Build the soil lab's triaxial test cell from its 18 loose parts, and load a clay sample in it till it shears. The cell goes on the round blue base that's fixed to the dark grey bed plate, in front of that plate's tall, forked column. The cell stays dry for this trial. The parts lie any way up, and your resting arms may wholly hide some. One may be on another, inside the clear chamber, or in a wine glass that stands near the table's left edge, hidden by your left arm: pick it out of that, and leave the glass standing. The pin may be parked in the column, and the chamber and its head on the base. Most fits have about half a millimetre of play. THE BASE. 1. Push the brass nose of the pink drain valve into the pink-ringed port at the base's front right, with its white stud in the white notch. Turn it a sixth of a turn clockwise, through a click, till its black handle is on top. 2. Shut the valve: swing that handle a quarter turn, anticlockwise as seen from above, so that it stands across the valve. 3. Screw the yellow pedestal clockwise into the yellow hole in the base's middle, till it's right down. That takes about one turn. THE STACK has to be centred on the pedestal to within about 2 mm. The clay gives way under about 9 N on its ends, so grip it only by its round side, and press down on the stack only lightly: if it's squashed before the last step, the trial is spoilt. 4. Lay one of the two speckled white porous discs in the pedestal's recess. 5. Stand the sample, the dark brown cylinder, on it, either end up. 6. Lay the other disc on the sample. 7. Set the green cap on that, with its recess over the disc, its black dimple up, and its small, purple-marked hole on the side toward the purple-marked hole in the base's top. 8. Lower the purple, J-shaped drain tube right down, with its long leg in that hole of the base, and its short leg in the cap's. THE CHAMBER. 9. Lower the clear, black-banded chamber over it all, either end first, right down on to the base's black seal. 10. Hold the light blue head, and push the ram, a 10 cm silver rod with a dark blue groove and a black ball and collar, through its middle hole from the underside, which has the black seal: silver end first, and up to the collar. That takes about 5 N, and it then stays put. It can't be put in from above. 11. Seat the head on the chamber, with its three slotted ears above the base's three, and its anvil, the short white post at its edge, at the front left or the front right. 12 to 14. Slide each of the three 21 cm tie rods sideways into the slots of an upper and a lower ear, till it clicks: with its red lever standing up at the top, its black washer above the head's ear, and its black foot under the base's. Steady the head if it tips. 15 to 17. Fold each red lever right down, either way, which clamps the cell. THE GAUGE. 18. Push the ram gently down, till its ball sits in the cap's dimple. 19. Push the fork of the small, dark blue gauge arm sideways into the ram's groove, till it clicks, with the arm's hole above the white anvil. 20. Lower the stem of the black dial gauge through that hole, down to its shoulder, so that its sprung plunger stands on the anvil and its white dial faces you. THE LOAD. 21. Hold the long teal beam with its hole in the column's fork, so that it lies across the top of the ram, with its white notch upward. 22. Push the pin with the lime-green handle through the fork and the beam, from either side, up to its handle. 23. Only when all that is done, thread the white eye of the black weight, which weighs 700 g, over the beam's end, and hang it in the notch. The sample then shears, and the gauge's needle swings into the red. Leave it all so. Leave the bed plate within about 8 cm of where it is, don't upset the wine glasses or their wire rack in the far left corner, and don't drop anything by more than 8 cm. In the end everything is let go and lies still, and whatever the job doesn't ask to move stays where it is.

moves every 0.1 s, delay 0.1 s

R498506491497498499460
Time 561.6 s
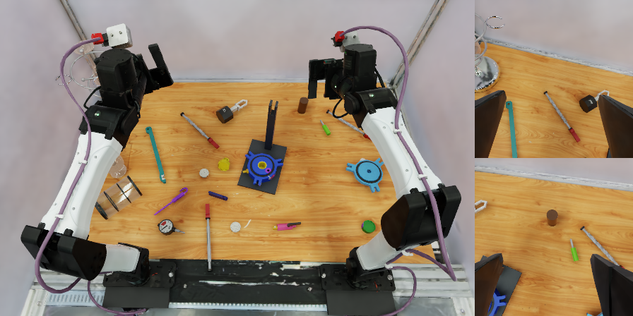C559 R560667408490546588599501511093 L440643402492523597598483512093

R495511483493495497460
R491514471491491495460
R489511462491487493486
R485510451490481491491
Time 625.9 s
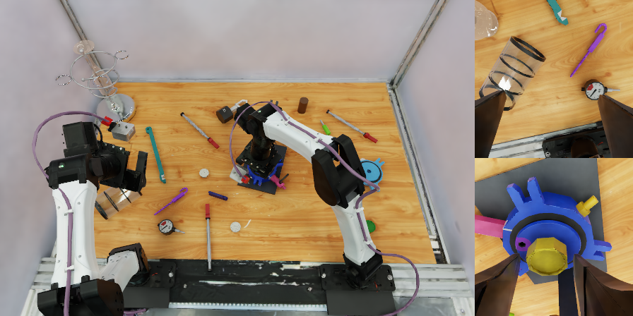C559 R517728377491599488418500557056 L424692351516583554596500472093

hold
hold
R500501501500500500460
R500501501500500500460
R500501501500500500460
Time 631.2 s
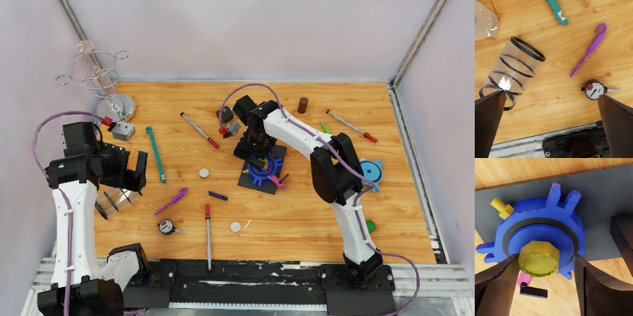C559 R517728380486599507530497595056 L424692351516583554596500472093

R497499490498441499500
R499499490498453499500
R500499491497470500500
R500499492497482500500
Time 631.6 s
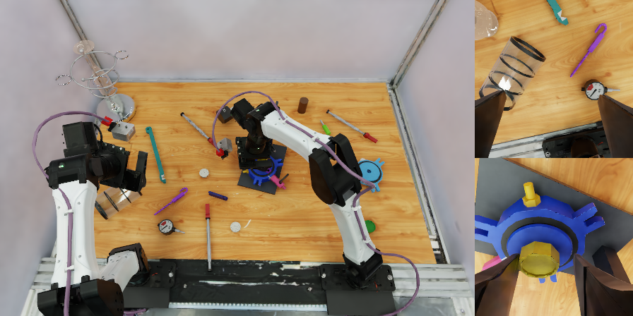C559 R516729379486599500482498598056 L424692351516583554596500472093

R500499492497491501500
R500499492497495501500
R500499492497497501500
R500499492497498501500
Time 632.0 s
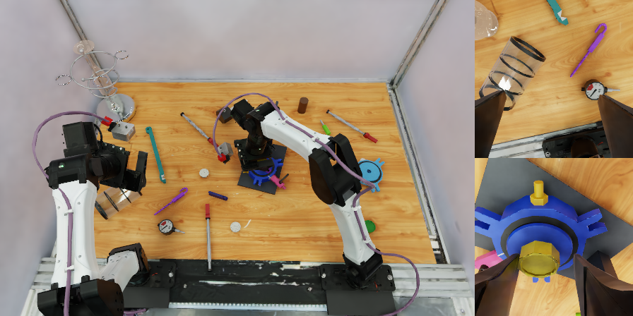C559 R516729379486599498474498597056 L424692351516583554596500472093

R500499493
R500498494
R500497495
R500497496
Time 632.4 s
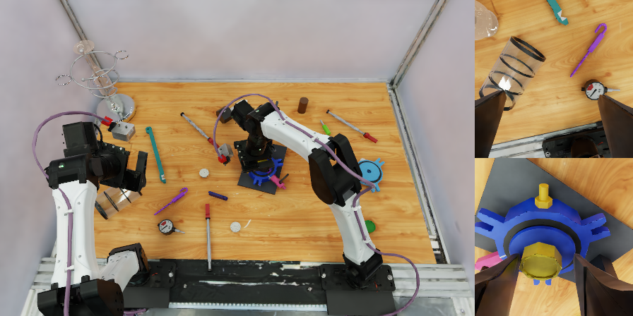C559 R516729378485599496473499596056 L424692351516583554596500472093

R500497498
R500496499
R500496500
R499496501
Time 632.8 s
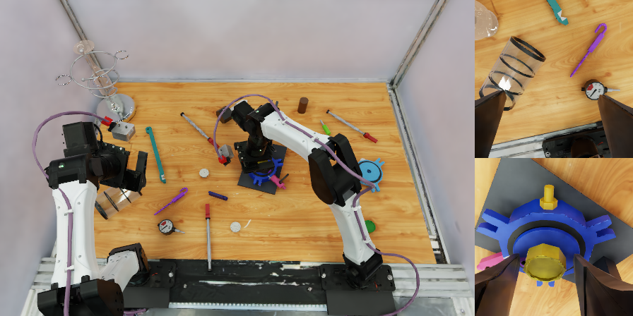C559 R516730377485599495473501596056 L424692351516583554596500472093

R499496501
R499496501
R499496501
R499496501
R499497501
R499498501
hold
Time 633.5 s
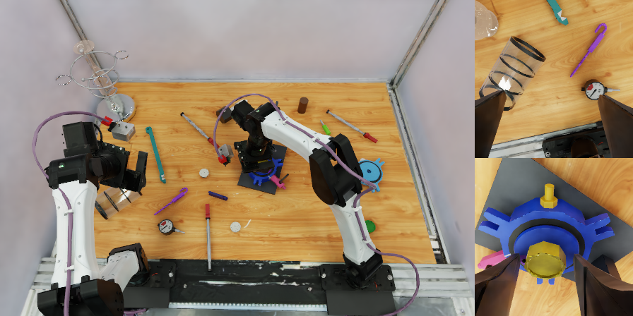C559 R516729377485599496473500596056 L424692351516583554596500472093

hold
hold
R500500501500500500460
R500500501500500500460
R500500501500500500460
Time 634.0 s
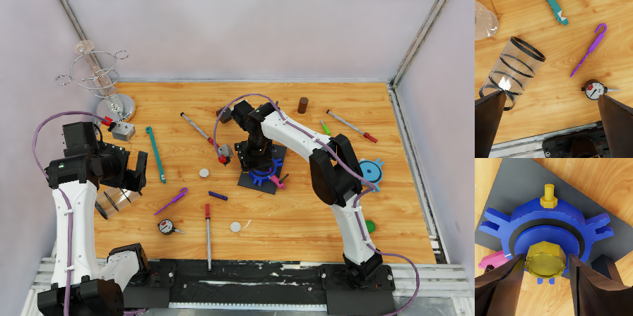C559 R516729377485599496473500596041 L424692351516583554596500472093

R500500501500500500460
R500500501500500500460
R500500501500500500460
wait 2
R500501503500524500490
R501502506500547501490
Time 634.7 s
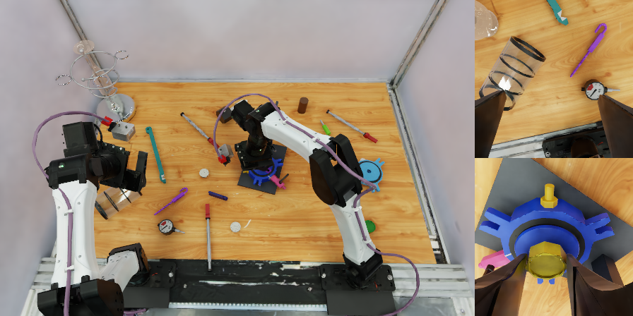C559 R516728377485599496475500597041 L424692351516583554596500472093

R501502507500563501490
R501502507499569501490
R500502506499570501490
R501502506499570501490
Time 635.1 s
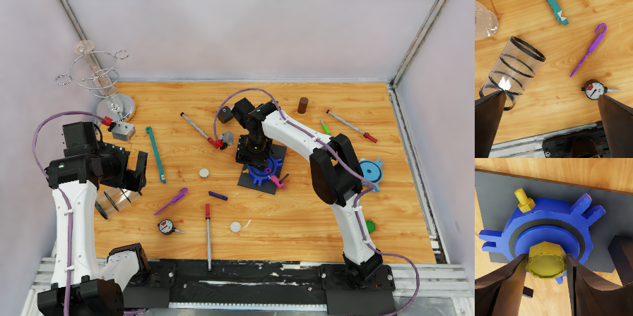C559 R516729378485599505531500595041 L424692351516583554596500472093

R501502506499558501490
R502502505500547501490
R501502504500531500490
R501502503500519500490
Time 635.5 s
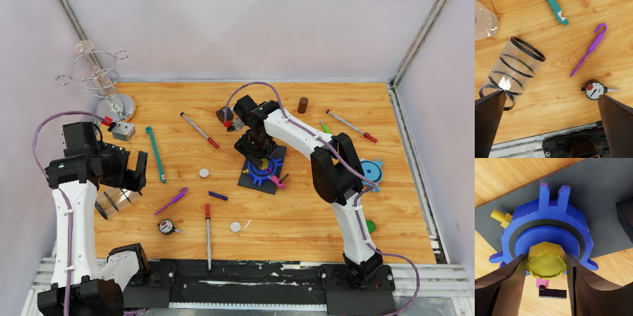C559 R516729379488599511571500571041 L424692351516583554596500472093

R501502503500511500490
R501502502500507500490
R501502502500505500490
R501502502500503499490
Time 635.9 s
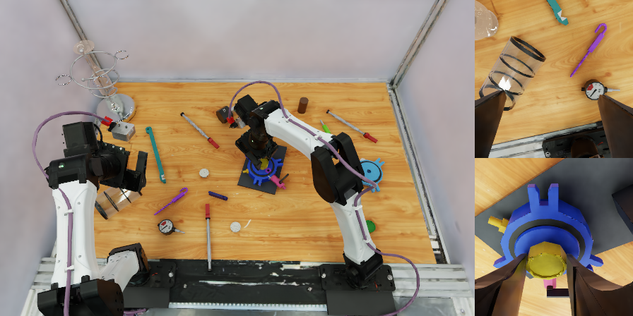C559 R516729379489599512576500565041 L424692351516583554596500472093

R501502502
R501502502
R500502502
R500502502500500500516
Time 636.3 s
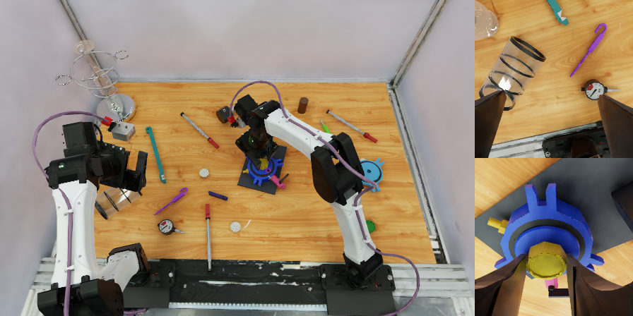C559 R516729379490599512577500564041 L424692351516583554596500472093

R501501502500500500516
R501501501500500500516
R501503501
R502504500
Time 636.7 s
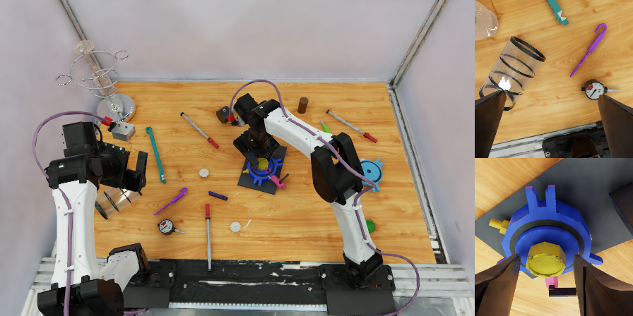C559 R516728379489599513577500563056 L424692351516583554596500472093

R502504500
R502504500
R500503497499476499500
R499502494499453498500
R497502493500438498500
R496502493500432498500
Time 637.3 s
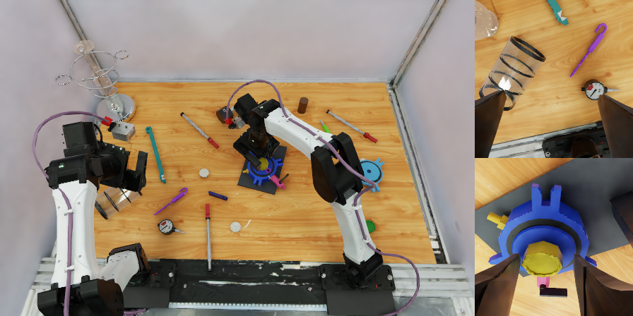C559 R517728380488599510559499581056 L424692351516583554596500472093

R495502493500431499500
R494502491500430499500
R495502490500431499500
R496502490500432499500
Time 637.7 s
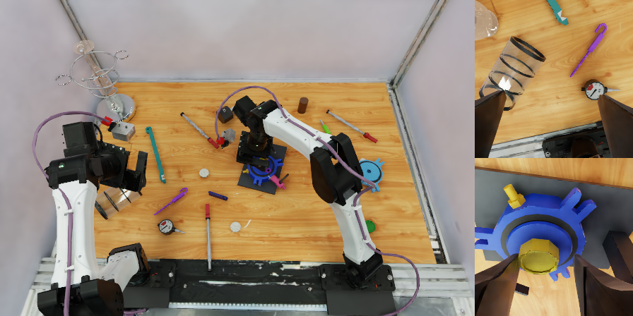C559 R516728380485599502502499600056 L424692351516583554596500472093

R498502490499444499500
R499502489499455499500
R498501490499470500500
R497500490498481500500
